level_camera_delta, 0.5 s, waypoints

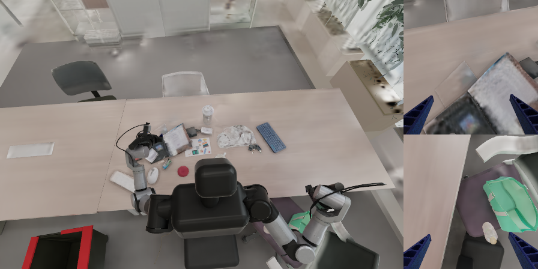R 625 1102 152, 30 94 13, 32 3 -95, 103. L -347 1137 616, 14 57 81, 98 1 -18, 103. Camera 1374, -1 88 47, 100 1 0

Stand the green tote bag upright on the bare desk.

R500516380495525508500
